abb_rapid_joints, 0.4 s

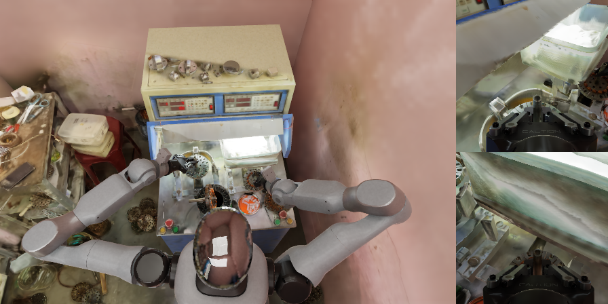R joints -101 -48 51 129 115 -1 22, 474 -116 109, 60 32 -73, 58 -80 13, 13. L joints 143 8 -113 -123 -87 36 4, 481 152 193, 55 -56 -62, -71 -70 1, 13. Camera -107 -6 1263, 52 2 -86, 6 -100 2
T_ROB_R: MoveAbsJ [-100.6,-48.4,51.0,128.8,114.8,-1.2,22.2], vmax, fine, tool0;
T_ROB_R: g_MoveTo 12.8;
T_ROB_L: MoveAbsJ [142.6,8.5,-113.4,-122.9,-87.4,35.9,4.3], vmax, fine, tool0;
T_ROB_L: g_MoveTo 12.9;

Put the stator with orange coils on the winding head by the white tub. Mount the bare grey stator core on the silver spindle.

T_ROB_R: MoveAbsJ [-101.3,-48.4,50.8,128.7,114.7,-0.9,22.5], vmax, fine, tool0;
T_ROB_R: g_MoveTo 0.0;
T_ROB_L: MoveAbsJ [143.0,8.8,-113.0,-122.5,-86.6,35.2,4.3], vmax, fine, tool0;
T_ROB_L: g_MoveTo 0.0;
